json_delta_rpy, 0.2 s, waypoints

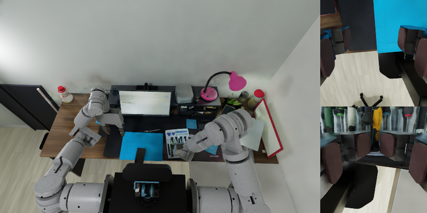R 372 -199 17, 17 3 -98, 10 -100 -1, 18. L 440 272 207, 0 0 -100, -13 -99 0, 91. Camera -104 -39 1334, 57 1 -82, 3 -100 1

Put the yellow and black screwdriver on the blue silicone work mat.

{"right": {"position": {"x": 0.1, "y": 0.0, "z": 0.0}, "grip": 0.17}, "left": {"position": {"x": 0.0, "y": 0.1, "z": 0.0}, "rotation": {"roll": 0.0, "pitch": 0.1, "yaw": 0.1}, "grip": 0.93}}
